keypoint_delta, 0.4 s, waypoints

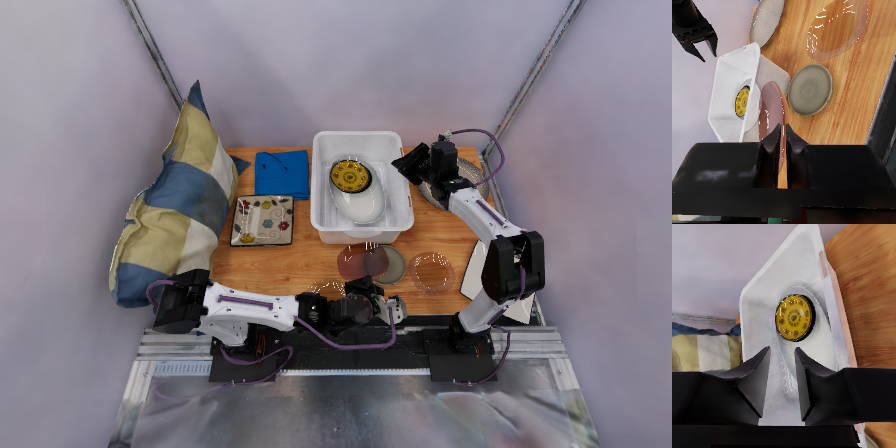R 202 740 654, -31 43 85, 67 73 -12, 34. L 95 782 295, 66 38 65, 24 72 -65, 3. Camera 963, 0 86 51, 100 -1 0

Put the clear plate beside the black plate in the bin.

R499501500499499501505505499 L492470512512497489516503484
